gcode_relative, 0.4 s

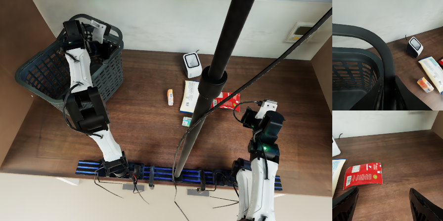R 246 -306 198, 88 -20 -42, -22 -97 -1, 65. L 457 312 310, 72 -49 -49, -47 -87 17, 16. Camera -191 47 913, 50 3 -87, 7 -100 1

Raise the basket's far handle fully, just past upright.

T2 G91 G1 X-0.1 Y0.3 Z-0.6 A-0.3 B0.4 C0.2 S9.2
